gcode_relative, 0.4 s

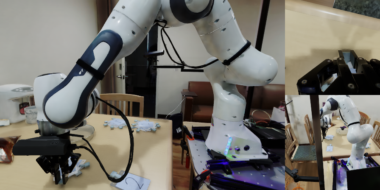R 584 254 32, -3 6 -100, 98 18 -2, 20. Camera 257 609 417, 16 -96 -23, -99 -16 1

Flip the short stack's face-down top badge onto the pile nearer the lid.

G91 G1 X0.5 Y0.0 Z0.1 A0.0 B0.0 C0.0 S0.0
